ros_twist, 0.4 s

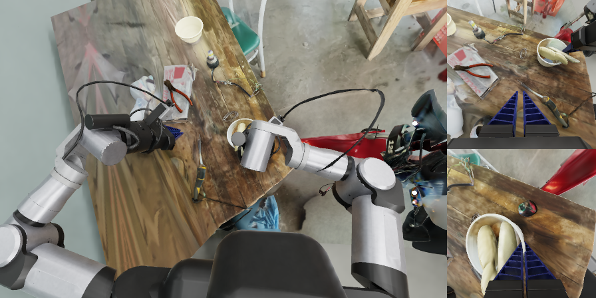R 448 -23 53, 40 -4 -92, -62 -74 -24, 5. L 457 240 162, 45 -46 -77, -71 -70 0, 13. Camera 150 1 862, 33 12 -94, 4 -99 -11

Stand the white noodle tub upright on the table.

right_twist: {linear: {x: 0.000, y: 0.005, z: -0.026}, angular: {x: 0.00, y: 0.00, z: 0.00}}
right_gripper: {position: 0.001}
left_twist: {linear: {x: 0.000, y: 0.000, z: 0.000}, angular: {x: 0.00, y: 0.00, z: 0.00}}
left_gripper: {position: 0.012}
